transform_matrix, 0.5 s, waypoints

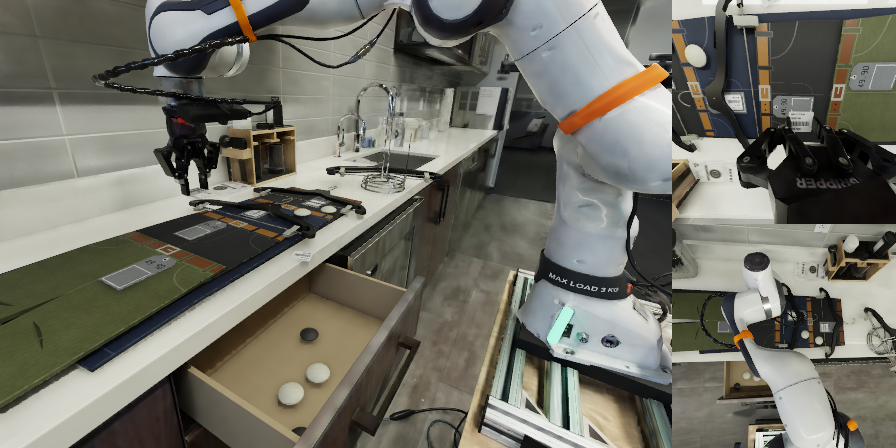R 707 247 323, 1 -2 -100, -3 100 -2, 42. Camera 80 649 523, 50 -78 -37, -83 -55 3
matrix: -0.999 -0.034 0.009 0.707 -0.034 0.999 -0.015 0.247 -0.008 -0.015 -1.000 0.323; gripper: 0.042

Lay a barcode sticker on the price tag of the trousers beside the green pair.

matrix: -1.000 -0.031 -0.001 0.716 -0.031 1.000 0.002 0.262 0.001 0.002 -1.000 0.328; gripper: 0.032
